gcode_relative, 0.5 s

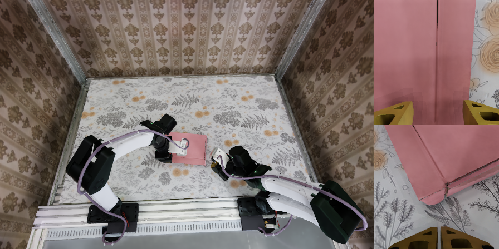R 177 -120 40, 40 60 -69, 83 -56 -1, 0. L 230 75 55, 0 -26 -97, -99 10 -3, 35. Camera -146 25 935, 52 -3 -86, -5 -100 1

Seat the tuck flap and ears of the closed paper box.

T1 G91 G1 X0.0 Y0.0 Z0.0 A0.0 B0.0 C0.0 S0.1
T2 G91 G1 X-3.2 Y-0.6 Z-4.8 A-0.2 B1.0 C-0.7 S34.9
